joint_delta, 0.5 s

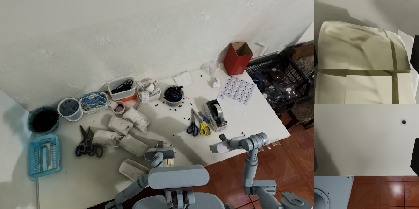R joints 151 -79 -91 -123 21 136 0, 384 -299 148, 30 8 -95, 24 -97 0, 88. L joints -122 -106 157 -108 26 102 -57, 420 7 59, 47 -16 -87, -3 -99 16, 88. Camera 61 53 1254, 48 -2 -88, -8 -100 -2

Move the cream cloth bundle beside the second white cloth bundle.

R499497498498498499503500 L389445482476439614507500
